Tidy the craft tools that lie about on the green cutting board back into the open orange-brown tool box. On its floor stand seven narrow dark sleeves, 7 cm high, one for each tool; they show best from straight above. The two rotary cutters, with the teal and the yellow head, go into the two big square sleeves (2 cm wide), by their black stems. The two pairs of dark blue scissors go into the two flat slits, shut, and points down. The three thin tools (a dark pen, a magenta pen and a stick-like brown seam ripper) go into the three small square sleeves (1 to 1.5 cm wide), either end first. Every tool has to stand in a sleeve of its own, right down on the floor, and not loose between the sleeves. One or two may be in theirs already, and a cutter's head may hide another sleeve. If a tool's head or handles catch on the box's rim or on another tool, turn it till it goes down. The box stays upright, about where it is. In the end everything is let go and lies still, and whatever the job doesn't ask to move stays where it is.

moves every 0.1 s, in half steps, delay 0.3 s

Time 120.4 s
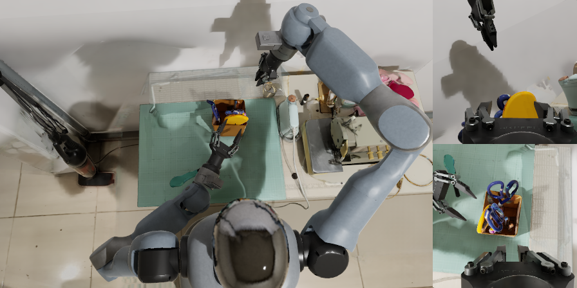C573 R540740374475597497487500599019e611660303 L522766347543498590576554465068e417778225

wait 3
L497502499498502501500e490492502
L487506495495508503500e463470506
L473506489491516504500e434442509
L462502485488520503500e412412511
L457492478486522504500e405390514
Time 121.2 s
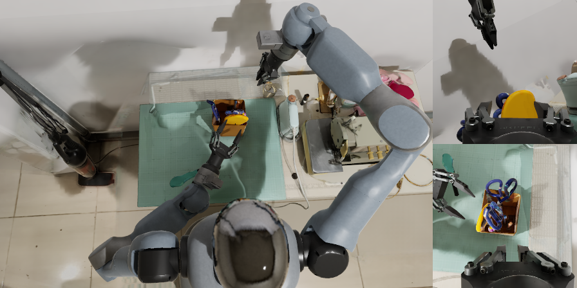C573 R540740375475597497487500599019e611660303 L522768347546501589575553461068e412773226

L459482473487524506500e408374512
L463472469489522505500e423368510
L470470470488518503500e441378506
L479474474490514502500e460400504
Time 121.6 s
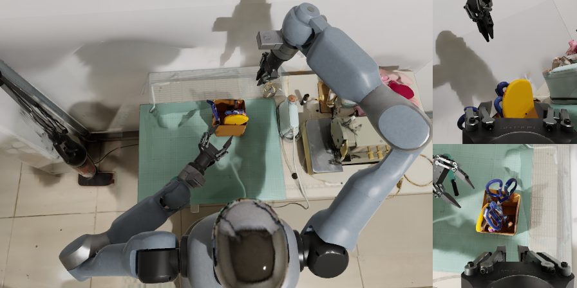C573 R540740375475597497487500599019e611660303 L513768342559511580566550444068e397755228

L491480485495510503500e479436503
L497490493e492474502
L500494500
hold
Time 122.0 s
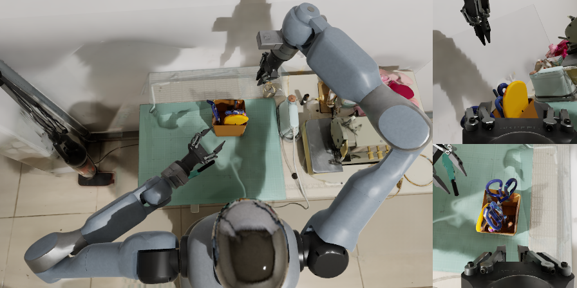C573 R540740375475597497487500599019e611660303 L509764337567518572559546434068e387736229

hold
hold
L498514496498502501500e498494501
L494552478487510502500e494476501
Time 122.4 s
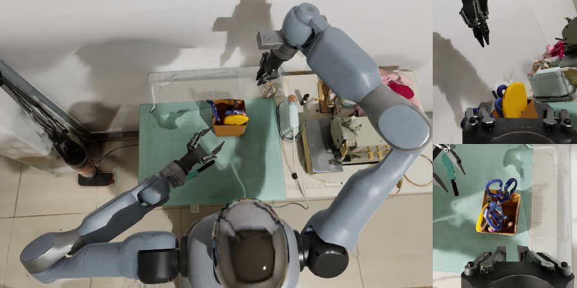C573 R540740375475597497487500599019e611660303 L509763336567518572558546433068e386732229

L481602456472518502500e486448504
L453638438460520504500e485424505
L417648422456520505500e485406501
L379638413455516503500e489394496
L345616410460510504500e496390491
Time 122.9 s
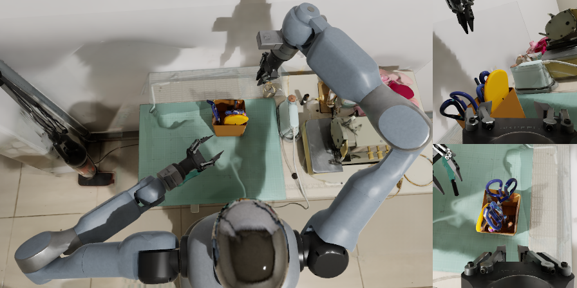C573 R540740375475597497487500599019e611660303 L506780327575529559549533420068e384723229

L324584413467504505500e504392485
L319554417473500504500e509400482
L335530427480496505500e513416481
L365514444487494506500e514436482
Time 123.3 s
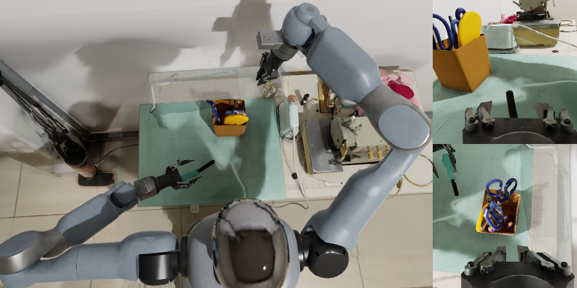C573 R540740375475597497487500599019e611660303 L480802307581544540541508409068e383703227

L416504467495496504500e509462487
L463502487e504486494
L490500498
hold
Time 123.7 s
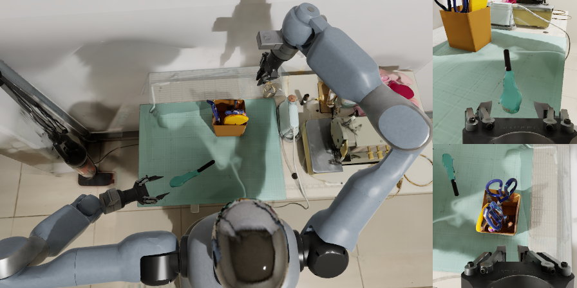C573 R540740375475597497487500599019e611660303 L454805295579549537542500409068e385690225

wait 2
L509506505500500500493
L518512509500500500493
L525516510500500500494
L527514511
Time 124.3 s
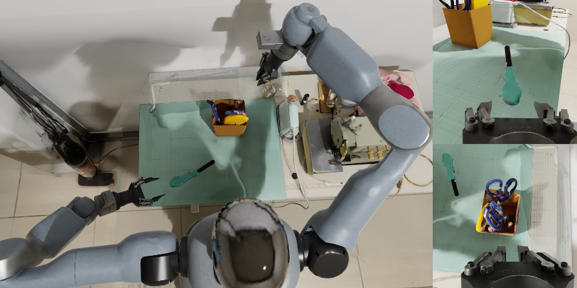C573 R540740375475597497487500599019e611660303 L453805295578550537543500410067e385689224

L527514511
L527514514
L527514514
L518508509
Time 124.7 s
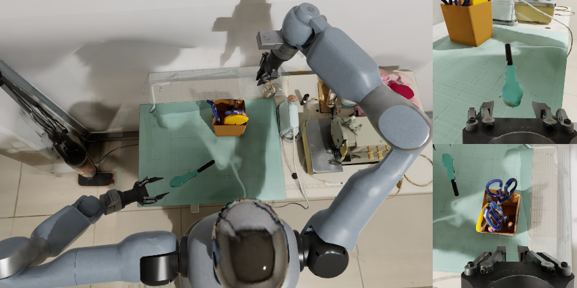C573 R540740375475597497487500599019e611660303 L457809297578550537543500410062e384693225

L519508507
L520512510
L525512510
L522510509
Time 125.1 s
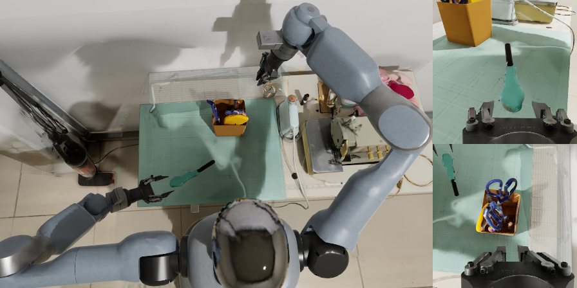C573 R540740375475597497487500599019e611660303 L461811299578550537543500410062e384697226

L519508508
L512504506500500500460
L504500505500500500460
L502500504500500500460
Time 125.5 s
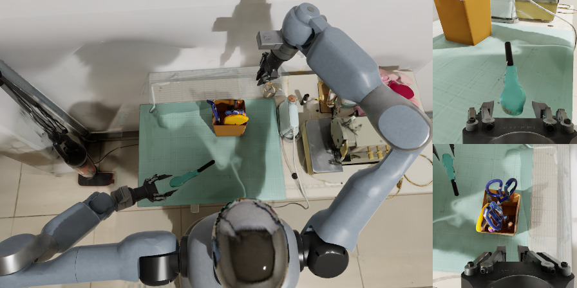C573 R540740375475597497487500599019e611660303 L465813300578550537543500410062e383701227

L504500503500502500462
L503500501500502500462
L501500502500500500462
L501490502
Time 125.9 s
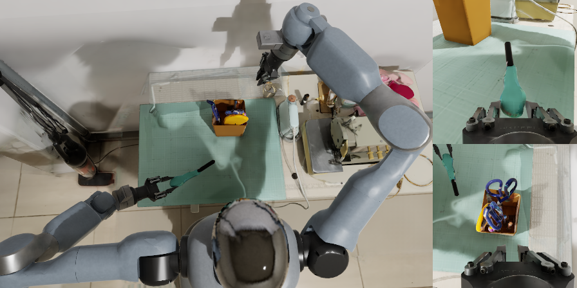C573 R540740375475597497487500599019e611660303 L466813300579550537542500409040e383701227

L501480502
L500470500
L502468499
L504468498
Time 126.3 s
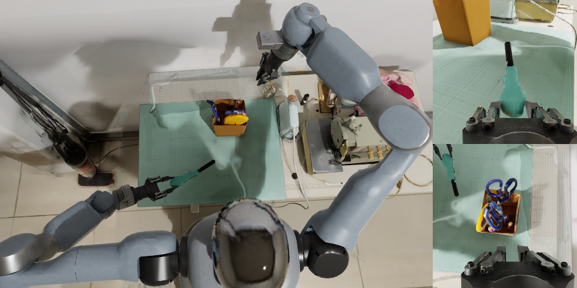C573 R540740375475597497487500599019e611660303 L466812301578550537543500410040e383700226

L504468498
L502478499
L502488499
L502496499
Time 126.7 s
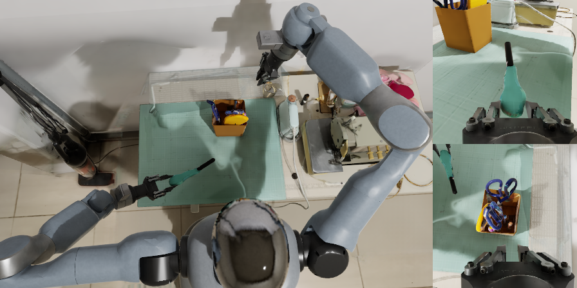C573 R540740375475597497487500599019e611660303 L465806301578550537543500410040e384696225

hold
hold
hold
L497496504503500501490e502496499
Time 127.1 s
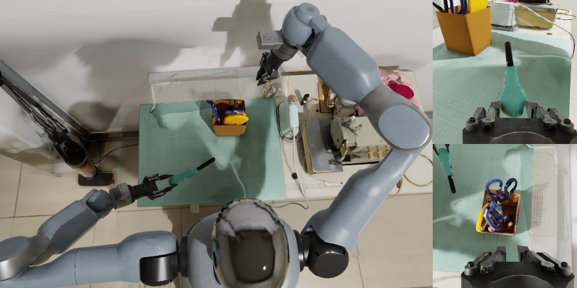C573 R540740375475597497487500599019e611660303 L466805301578550537543500410040e384693225

L488484517505500506490e503486496
L474468534510502513490e506470493
L462450556516504519490e511458490
L453434569521504526490e516446488
L449416575523504531490e521432483
L450398581528506536490e529424482
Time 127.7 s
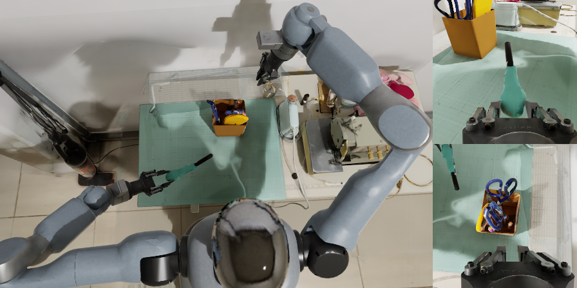C573 R540740375475597497487500599019e611660303 L461799308575553540542509410040e386688223

L456382585531510543490e535418481
L466368582533512546490e543412480
L481356577532514549490e552410480
L498352570534516553490e561410480
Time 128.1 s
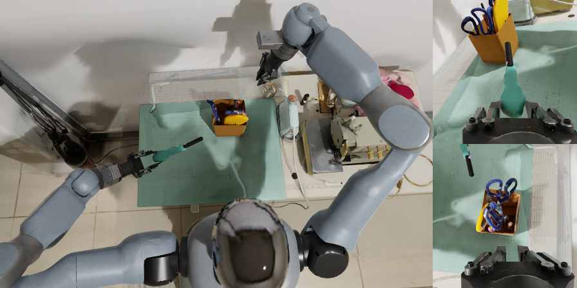C573 R540740375475597497487500599019e611660303 L450779324561563548532536412040e392674220

L519350559535518554490e568410481
L539356550534520557490e576414482
L559364541532522558490e582418486
L575380529529524557490e587424488
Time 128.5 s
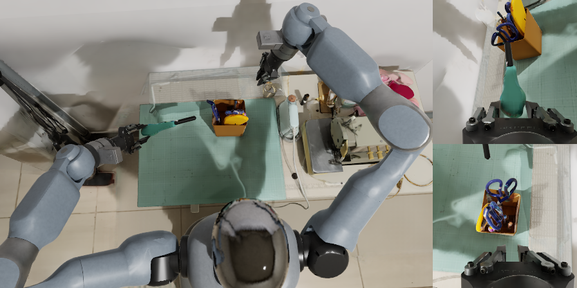C573 R540740375475597497487500599019e611660303 L447750339542569559505563422040e404656216

L588398518527524558490e588432489
L595420508526524556490e589440491
L601440499523526553490e590448493
L598460491519526549490e584456496
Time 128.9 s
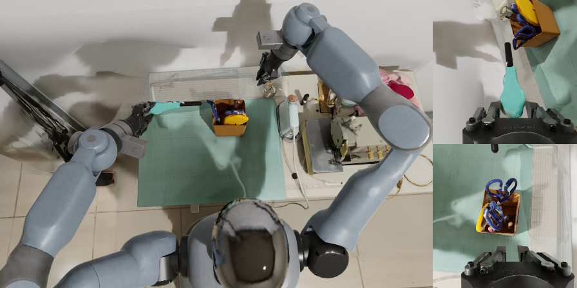C573 R540740375475597497487500599019e611660303 L460724347523568569466572440040e421640213

L594472489517524545490e579464498
L584486487514522540490e572472499
L573498486512520534490e562478500
L558504486510516526490e549484501
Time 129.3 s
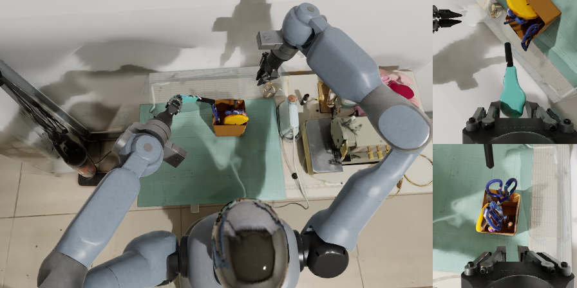C573 R540740375475597497487500599019e611660303 L480713346512564576433562459040e437631212

L541506489507512519490e536490501
L523504493503506512490e522494501
L508500498e510498502
hold
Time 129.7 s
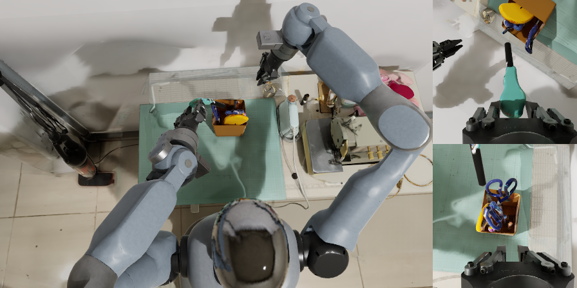C573 R540740375475597497487500599019e611660303 L492714343509560579418550471040e448627211

hold
hold
hold
L503498505e500500504
